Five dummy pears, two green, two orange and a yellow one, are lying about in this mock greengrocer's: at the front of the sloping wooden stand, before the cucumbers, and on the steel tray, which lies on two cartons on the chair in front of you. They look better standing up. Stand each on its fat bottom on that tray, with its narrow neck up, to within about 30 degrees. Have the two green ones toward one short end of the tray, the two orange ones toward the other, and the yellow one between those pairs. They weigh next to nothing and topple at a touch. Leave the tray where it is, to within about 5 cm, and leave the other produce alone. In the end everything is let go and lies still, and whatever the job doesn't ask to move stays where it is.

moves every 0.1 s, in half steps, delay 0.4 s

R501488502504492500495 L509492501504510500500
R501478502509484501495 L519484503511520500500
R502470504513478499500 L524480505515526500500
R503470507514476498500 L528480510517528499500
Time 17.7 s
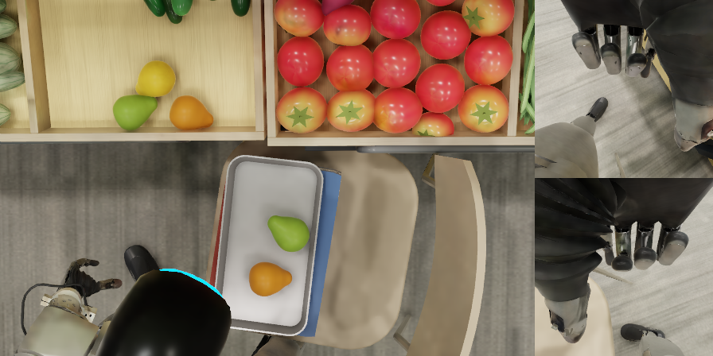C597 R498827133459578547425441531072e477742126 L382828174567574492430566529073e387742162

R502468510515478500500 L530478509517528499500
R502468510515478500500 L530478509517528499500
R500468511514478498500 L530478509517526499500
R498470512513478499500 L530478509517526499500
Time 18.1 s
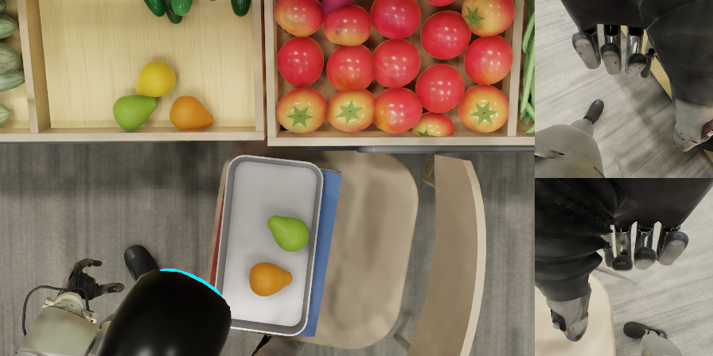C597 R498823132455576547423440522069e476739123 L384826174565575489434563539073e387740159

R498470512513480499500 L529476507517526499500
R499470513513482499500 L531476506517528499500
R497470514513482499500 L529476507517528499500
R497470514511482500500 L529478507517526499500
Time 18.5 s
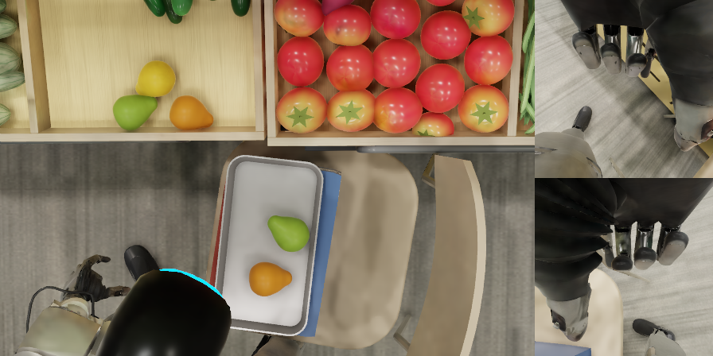C597 R498818133449572547421439507069e477736120 L388822175563576486441559555073e386737156

R495470515511482500500 L529478507517526499500
R494472516510484502500 L531478506517526499500
R494472518510486502500 L528476505517526499500
R494472518509488501500 L530476505519526498500
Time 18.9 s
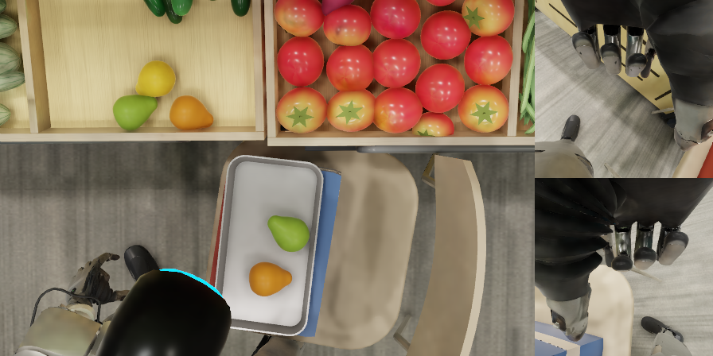C597 R498813135444569547421439495069e477733117 L393819176560578484450553569073e385735154

R493472518509488501500 L530476505519526498500
R493474518509488501500 L530478505518524497500
R493476520507488501500 L530478505516524497500
R492476521507490501500 L532476504516524497500
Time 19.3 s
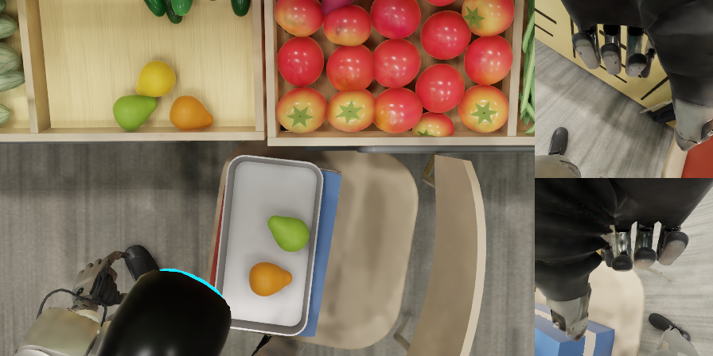C597 R497808138439566545422439484069e477730115 L397815177558580483461545580073e384733152

R493476520507492501500 L532476504516524497500
R491478519505492502500 L532478504518522497500
R492478521505492502500 L532478504518522497500
R492478521503494503500 L533478501516522497500
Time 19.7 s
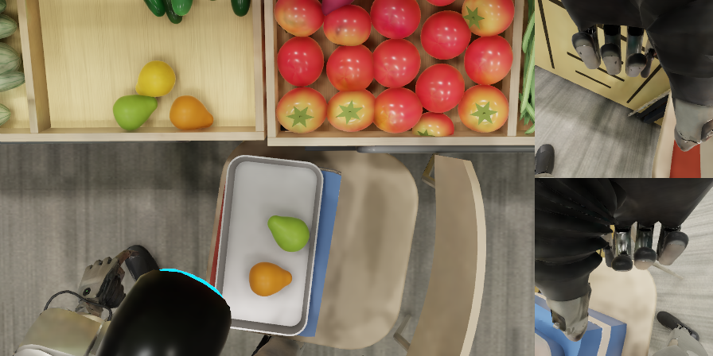C597 R495804141436563544424440476069e477727113 L401812178556581483473537589073e384732152

R492478521504496505500 L534478503518522497500
R490480522504496505500 L532478504518522497500
R492480523504496505500 L531478502516520497500
R490480524504496505500 L533478501516520496500
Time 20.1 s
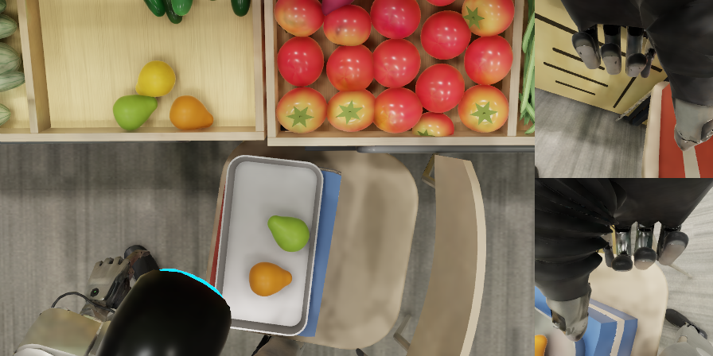C597 R493800145433560543426439470069e476725112 L406809178554583484486528595073e383731151

R490480524502498506500 L533480501516520496500
R489480524502498506500 L536480502517520495500
R489480524502498506500 L536480502517518495500
R489480524503498507500 L536480504517518493500
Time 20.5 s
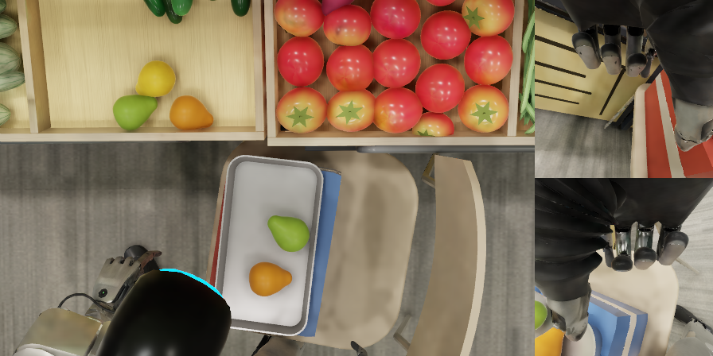C597 R491797148430558542429438467069e476723111 L411806179553584486498518598073e383730151

R489480524503498507500 L537480506517518493500
R489480524503498507500 L539480505517518493500
R489482524501498508500 L538480503517518493500
R489482524501500508500 L539480505516516491500
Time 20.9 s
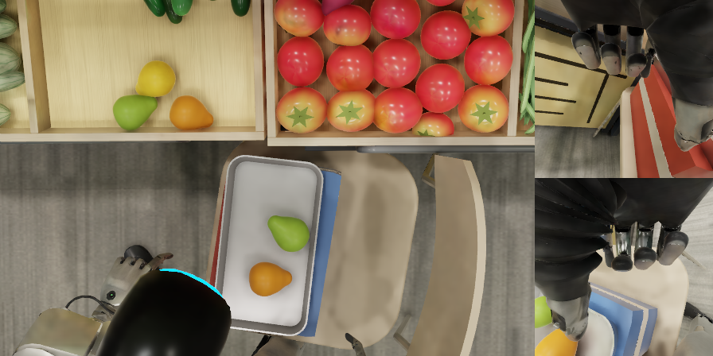C597 R489794152427555542432436465069e476722111 L416803179553584487509509599073e383730151

R487482525500500511500 L539480505516516491500
R486480528500500511500 L539480505516516491500
R488480527500500511500 L538480503516516491500
R488480529503500512500 L540480502513514490500
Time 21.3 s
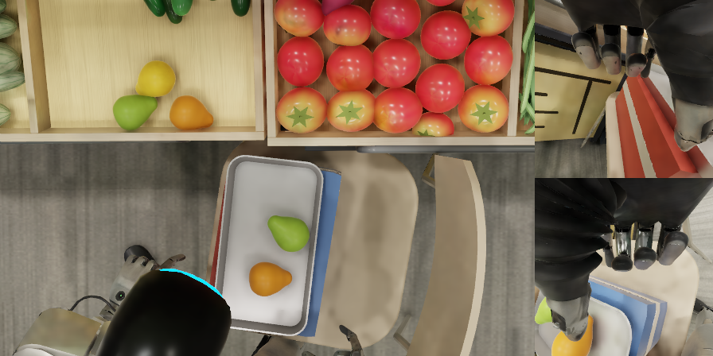C597 R487791156424551541435433463069e476721110 L421801180554583489519500598073e383731152

R488480529502500514500 L540480502513514490500
R487480530502500514500 L541480504513514490500
R486480528500500515500 L543480504513514490500
R486480528500500515500 L542482502513512490500
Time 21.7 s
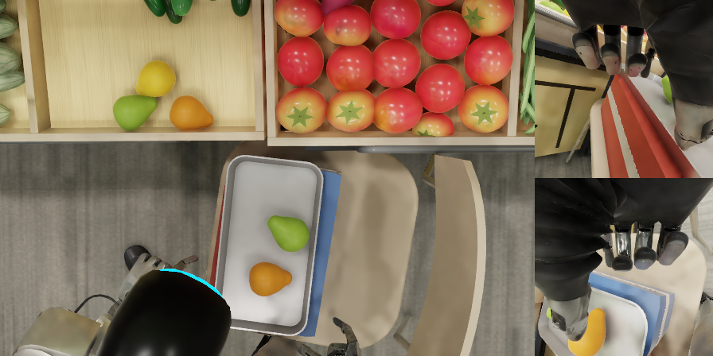C597 R485788160421546541439429464069e477721110 L426799181556582491527492596073e383732153

R486478528501498517500 L542482502512512488500
R488478527501498517500 L540482502511512489500
R490480524501500517500 L537484500509510490500
R492480523501500517500 L534484499509510490500
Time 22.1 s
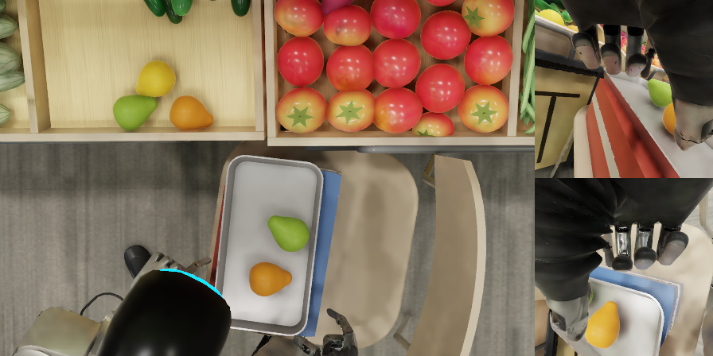C597 R483786164418540541446424464069e478722111 L432797181559581492534484593073e384734154

R492482521500500515500 L532484499507508491500
R493482520500498515500 L530486498506508493500
R494482518502498514500 L528486499506506493500
R494484518501500513500 L529486501507506491500
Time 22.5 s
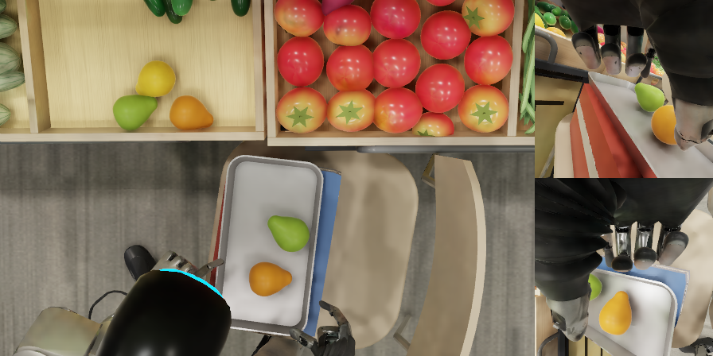C597 R481783168414531540454418465069e481724112 L437795182562579493539478589073e385736155

R494484516501500513500 L527486502505506491500
R495484515501498513500 L526488500505506491500
R497486512502498510500 L525488498503506492500
R497488512501500508500 L521488498504506494500
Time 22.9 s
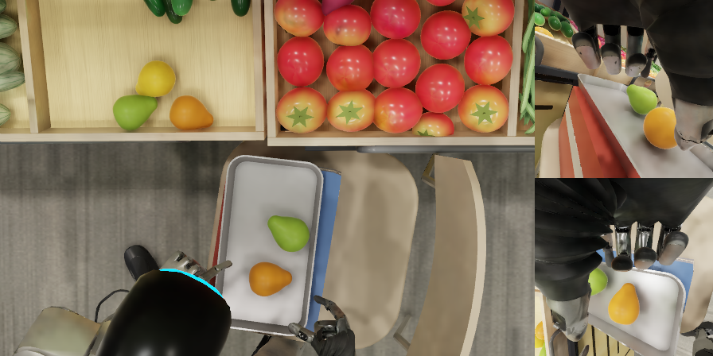C597 R480781171411524539462414466069e483725113 L440794182563577493542474587073e385737156

R498488512501500508500 L519488498504504494500
R498486512503498507500 L521488498504504494500
R498486512503498507500 L522488500503504492500
R498488510503498507500 L519488498504504494500
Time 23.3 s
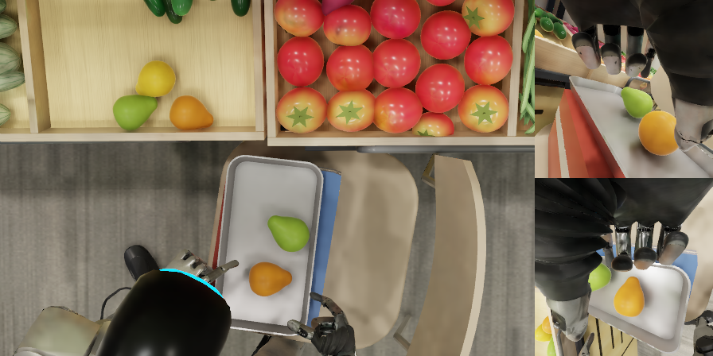C597 R479779172409518538468411466069e485726114 L442794183564576493543471585073e386738156

R498488512501498508500 L517488499502504495500
R499490509501500508500 L517488499502504495500
R499490509501500506500 L518488501501504493500
R499490507502500506500 L518486501503504492500
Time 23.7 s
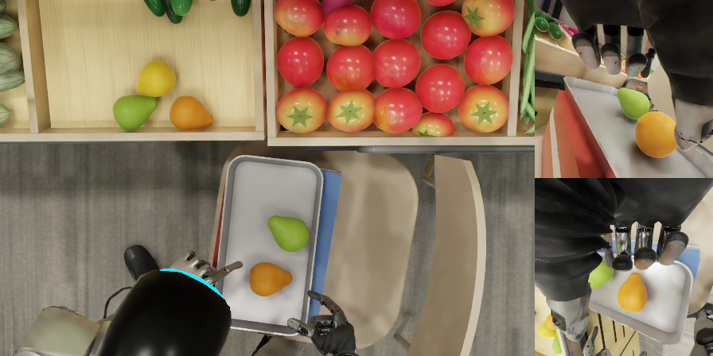C597 R478778173409514538472410466069e486727115 L444793182565575493544470584073e387738157

R499490509502498506500 L519486498503502492500
R499490509504498505500 L516488497502502495500
R501492508502500506500 L516490497502502495500
R501492508 L515490500502504495500
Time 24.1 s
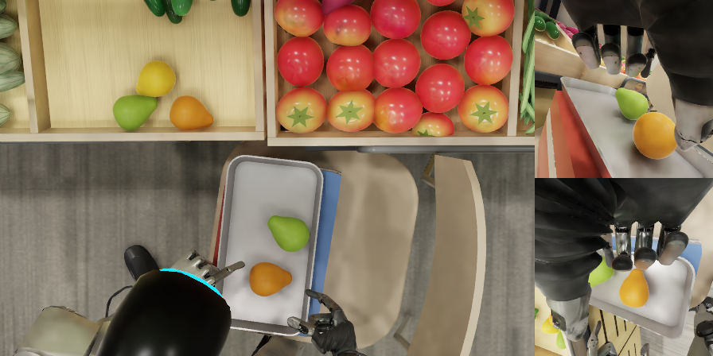C597 R478777174408511538476409467069e487728116 L445793183566575492545469584073e387739157

R499490509502500506500 L517488499504504494500
R499490509502498506500 L517488499504504494500
R499490509502498506500 L516490497502504495500
R499490509502498506500 L517488499502502495500
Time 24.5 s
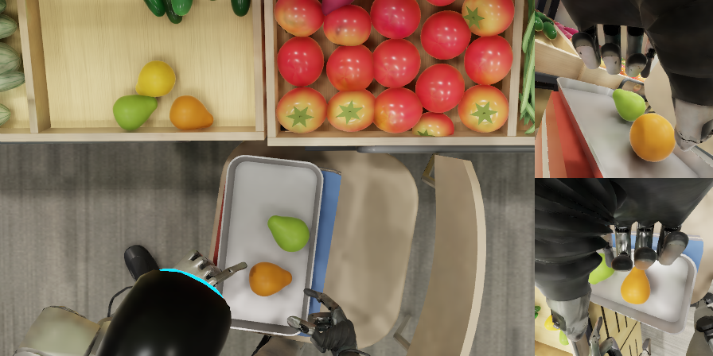C597 R478777174408508537479408467069e488728116 L446793183566574493545468583073e387739157

R501492506 L514490498502502495500
R501492506 L513490499502502495500
R502494506 L511490500
R501494506 L511490500
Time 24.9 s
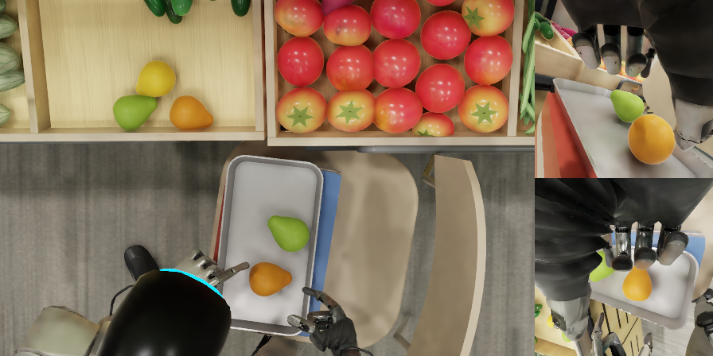C597 R478776175407505537482407467069e489728117 L447792183567574492546467583073e387740157

R501494506 L511490500
R500496504 L511490500
L506492499
L504494500
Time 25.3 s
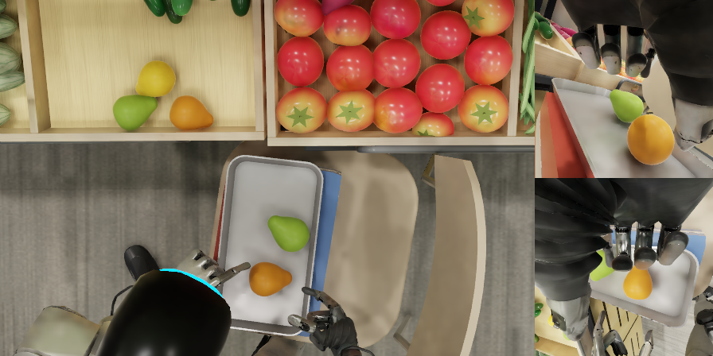C597 R478776175407504537483407467069e489729117 L447792183567574492546467583073e388740157

hold
hold
hold
hold
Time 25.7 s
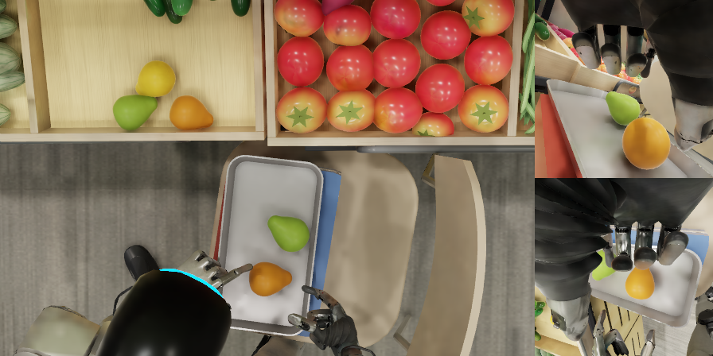C597 R478775176407503537483407466069e489729117 L449791182568573492546466582073e388740158

L503512503497502503500
L507524506495504504500
L507534506494506507500
L504536505492506508500
L502532504494504507500
L506530504493502505500
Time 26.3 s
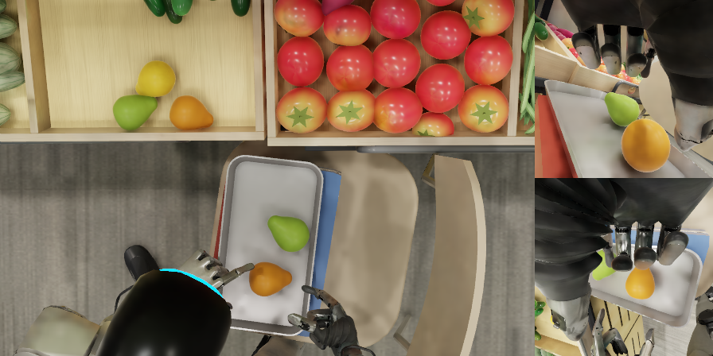C597 R478775176407503537483407466069e489729118 L449792183568573492547465581073e388740158

L509532501495502504500
L509530501494500502500
L510530498
L515528494
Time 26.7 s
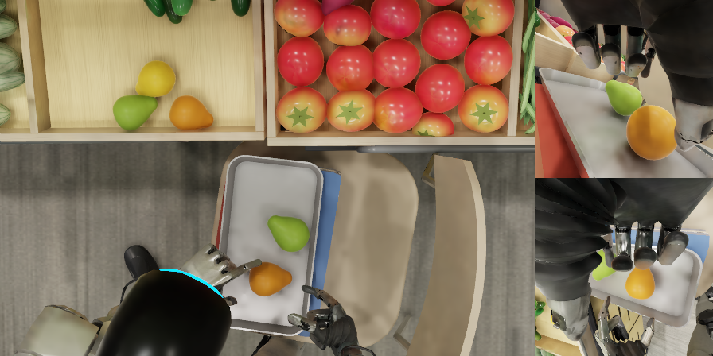C597 R478775176407503537483407466069e489729118 L451797184565575487551469580073e391744161

L515526494
L514526492499500503495
L515528494499500503495
L508522494
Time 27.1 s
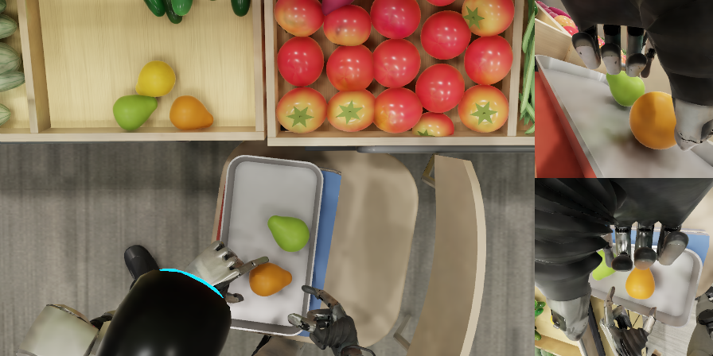C597 R478775176407503537483407466069e489729118 L454801184565575486552470580073e394746164

L500514496499500503493
L497508497499500503495
L500504500501500502493
L501502502501500502493
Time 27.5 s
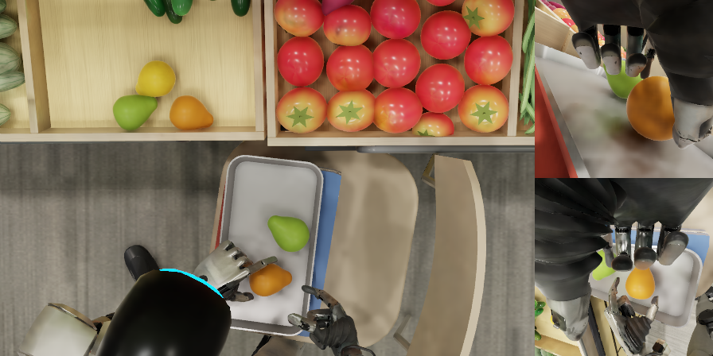C597 R478775176407503537483407466069e489729118 L457805184565574486551471581071e399749167

L501502502500500500493
L501502502500500500493
L500502500500500500493
L498502501501500502493
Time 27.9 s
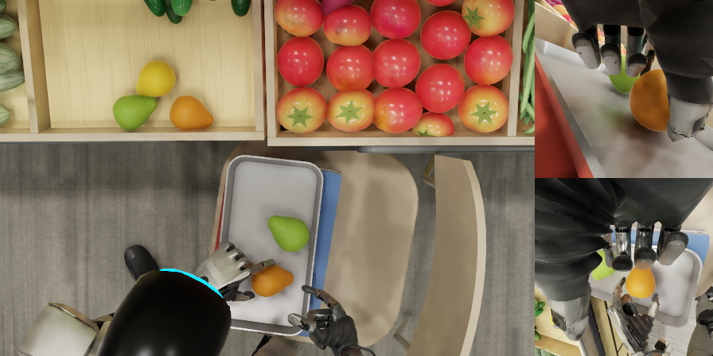C597 R478775176407503537483407466069e489729118 L457806183564575485551472581062e400749167

L500502500501500502495
L500500500500500500495
R502504495503502503500 L497488499499500498507
R502508488509504505500 L496478500498500496500
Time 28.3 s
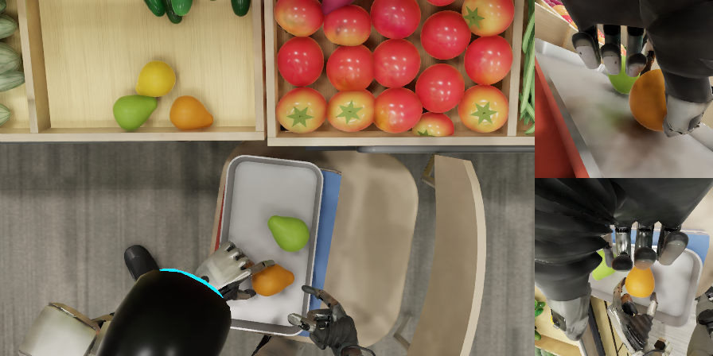C597 R478775176407503537483407466069e489729118 L457806183565575485551471581057e401749167

R502512484511506506500 L498466501498500494500
R501514482510506504500 L503460503498500490500
R502512484510506504500 L506460504498502490500
R501512482510508504500 L502462504492500482500
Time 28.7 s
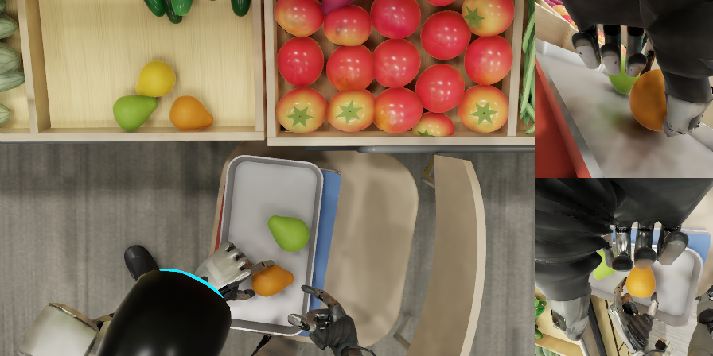C597 R478775176407501537484408465069e489729117 L457806183564575485552472581057e400749167

R501514482513508505500 L496462502487500475500
R501514482513510505500 L493464499483500470500
R500512485508506503500 L494472502489498479500
R499508487508506503500 L496476502487498479500
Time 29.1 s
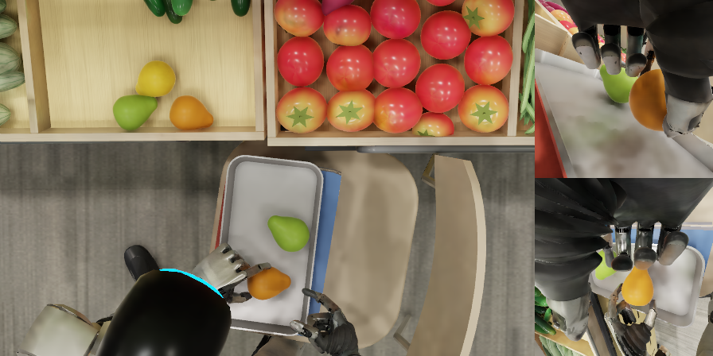C597 R478777173409495541486410459069e485729116 L456801183566573483552471581057e395747164

R499508487508508503500 L494476502484498478500
R499510487508510503500 L494476501482498477500
R500508489510510502500 L496476502481496480500
R500506489510510502500 L501478502481496482500
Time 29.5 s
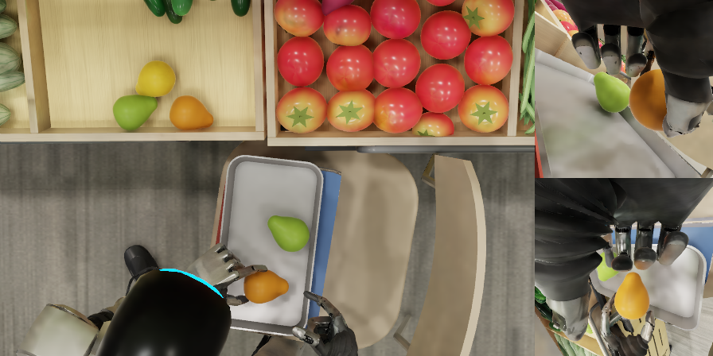C597 R479779171411489545486413452069e482730116 L455796182575563478549471582057e393746165

R501506491510510502500 L501480502483496481500
R501504493507508501500 L498484501485498485500
R501504493507508501500 L498484501486498487500
R499502494505508502500 L503484501488498488500
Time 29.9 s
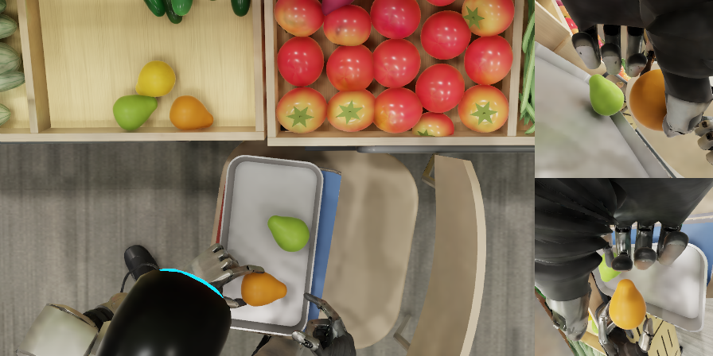C597 R478780170414485549485416448069e480731116 L455793182581552472546474585057e392747167

R500502496505508502500 L504486500489498489500
R500502496505506502500 L504486498489498489500
R499504494505506502500 L504486498492500491500
R498504494505506502500 L504488498492500491500
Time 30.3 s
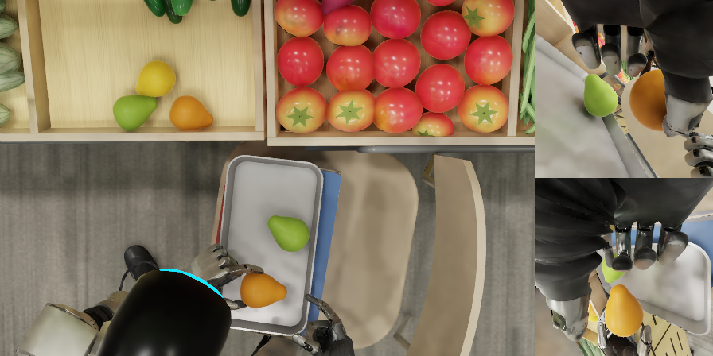C597 R479780169417481552484419444069e478732116 L455790182585542469543478588057e392747168

R498502494 L503490501494498492500
R500502496503504501500 L503492501493498494500
R500502496 L503490501495498493500
R498502496503504501500 L503490501495498493500
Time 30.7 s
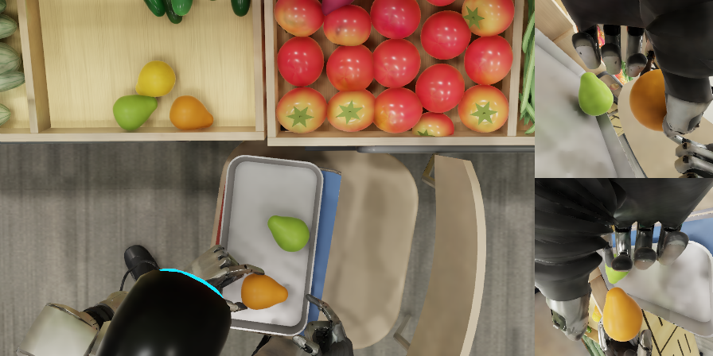C597 R479781169418479554482421442069e476732117 L456789181587537467542481589057e392747168

L503490501495498493500
R499502498505504502500 L503490503495498493500
L505490502495498493500
R499502498 L504490500495500493500
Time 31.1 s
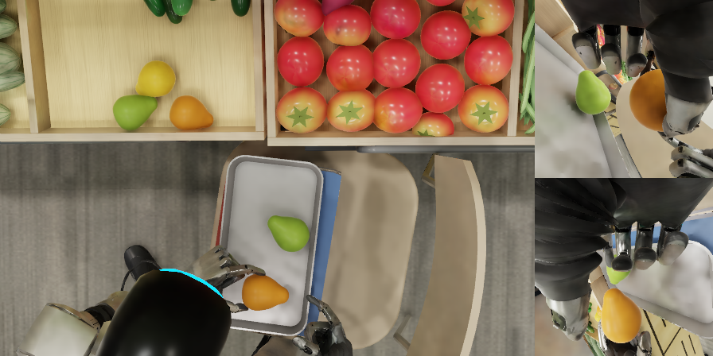C597 R479781168419477555482422441069e476733117 L456788181588534466542482589057e392747168

R499500498504504500500 L504490500495500493500
R499500498504504500500 L503492501495500493500
L503492501496498495500
R501500497504502500500 L503492501496498495500
